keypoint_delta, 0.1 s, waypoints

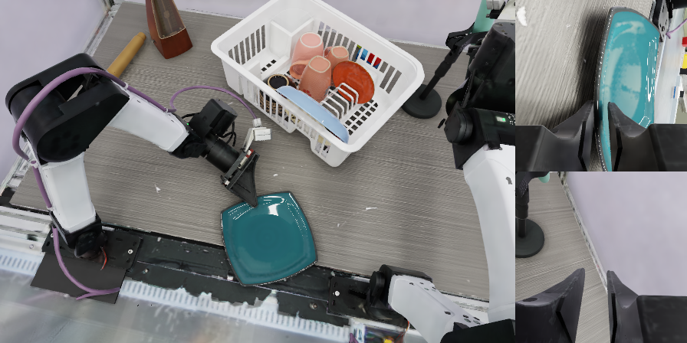R 414 426 373, 69 26 68, 71 -43 -55, 24. L -1 696 268, 79 42 -45, 16 -84 -51, 15. Camera 715, 1 90 44, 100 -1 0

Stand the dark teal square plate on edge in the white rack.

R499500500503499498497502503 L499500499497514507502489491
